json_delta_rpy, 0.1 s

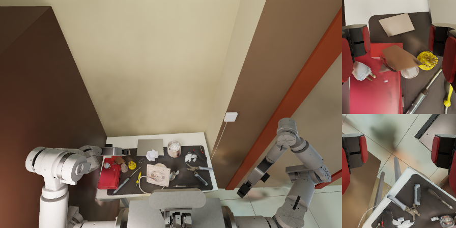R 252 -432 207, -6 5 -100, -61 79 8, 106. L 531 355 141, 47 -10 -87, -11 -99 6, 106. Camera -114 32 1259, 66 -3 -75, -3 -100 1

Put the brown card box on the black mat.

{"left": {"position": {"x": 3.2, "y": 3.3, "z": -4.7}, "rotation": {"roll": 0.7, "pitch": 1.0, "yaw": 1.2}}}
